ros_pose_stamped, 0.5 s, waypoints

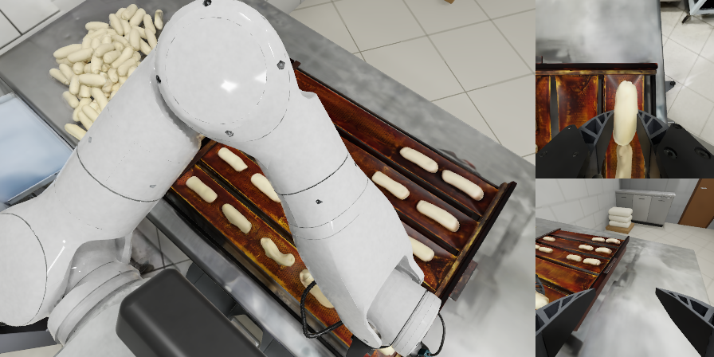R 259 -418 243, 75 29 -59, 37 -93 1, 89. L 211 -183 137, -1 -28 -96, -100 1 0, 31. Camera 113 -13 787, 29 25 -92, 65 -76 0
right_pose: {position: {x: 0.2589, y: -0.4177, z: 0.2430}, orientation: {x: -0.876, y: -0.171, z: -0.445, w: 0.078}}
right_gripper: {position: 0.0893}
left_pose: {position: {x: 0.2113, y: -0.1834, z: 0.1368}, orientation: {x: 0.697, y: -0.703, z: 0.099, w: 0.102}}
left_gripper: {position: 0.0314}

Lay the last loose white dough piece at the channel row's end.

left_pose: {position: {x: 0.2119, y: -0.1825, z: 0.1082}, orientation: {x: 0.696, y: -0.704, z: 0.100, w: 0.100}}
left_gripper: {position: 0.0286}
